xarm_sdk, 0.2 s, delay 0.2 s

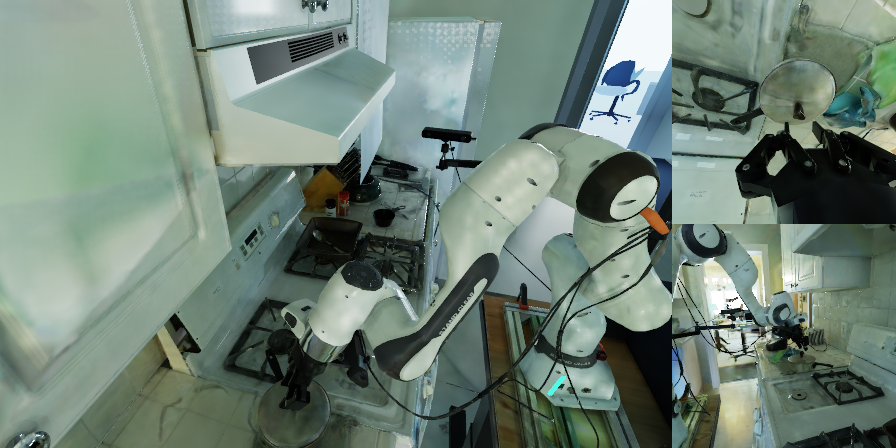R 600 324 128, 40 17 -90, -34 94 3, 47. Camera 392 683 803, 23 -81 -54, -96 -27 0
arm.set_servo_cartesian([600.1, 324.1, 127.6, 178.3, 26.1, -160.6])
arm.set_gripper_position(450)

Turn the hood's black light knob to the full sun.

arm.set_servo_cartesian([562.1, 255.9, 209.9, 186.3, 28.4, -154.1])
arm.set_gripper_position(444)
